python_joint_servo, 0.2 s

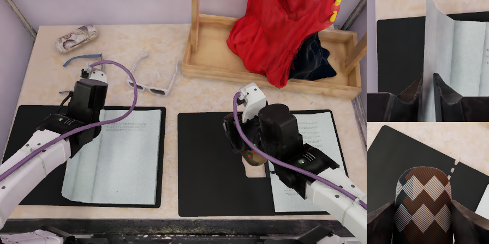R joints 29 67 40 -8 1 0, 303 -142 146, 72 39 -58, 47 -88 0, 61. L joints -19 83 53 -22 -37 5, 350 296 139, 67 41 -62, 3 -85 -53, 10. Camera 3 -17 841, 41 3 -91, 1 -100 -3
right.servo_j([0.503, 1.169, 0.694, -0.139, 0.010, -0.001])
right.gripper.move(0.061)
left.servo_j([-0.338, 1.447, 0.931, -0.377, -0.651, 0.093])
left.gripper.move(0.010)

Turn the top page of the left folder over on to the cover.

right.gripper.move(0.020)
left.servo_j([-0.278, 1.398, 0.867, -0.287, -0.523, 0.173])
